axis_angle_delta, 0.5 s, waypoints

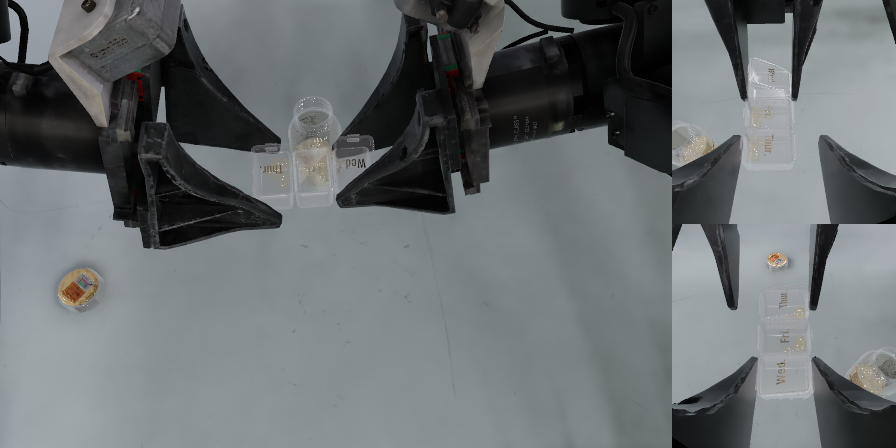R 309 -27 151, -1 97 -23, 100 1 -1, 38. L 299 31 162, 0 -96 -26, -100 0 1, 56. Camera 96 -14 459, 48 0 -88, -6 -100 -3

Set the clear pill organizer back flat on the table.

right position: 0.2 0.0 0.0; rotation: -0.25 -0.50 -0.83 1.1; gripper: 0.0
left position: -0.5 -0.2 2.7; rotation: -1.00 0.10 -0.01 2.1; gripper: 5.0
